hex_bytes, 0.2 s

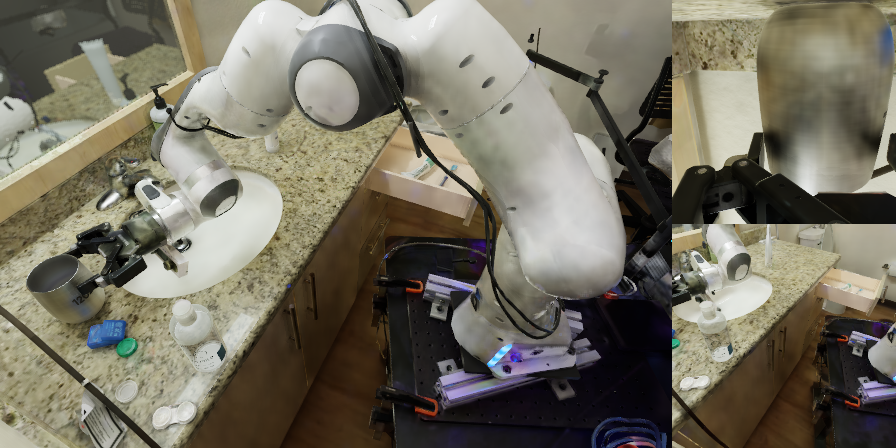R -457 519 363, -67 -4 -74, 74 -3 -67, 88. Camera 608, 0 73 68, 100 0 0

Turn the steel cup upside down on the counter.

8437FD805801809801011
